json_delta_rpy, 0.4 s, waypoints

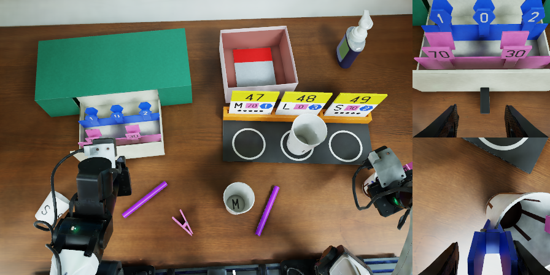R 178 -381 110, 28 -6 -96, 36 -92 17, 40. L 263 239 128, 74 6 -67, 8 -100 -1, 36. Camera 26 38 897, 35 -2 -93, -4 -100 1

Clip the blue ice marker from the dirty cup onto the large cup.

{"right": {"position": {"x": 7.1, "y": -1.2, "z": 9.2}, "rotation": {"roll": -0.6, "pitch": -1.1, "yaw": 1.0}, "grip": 0.40}, "left": {"grip": 0.38}}
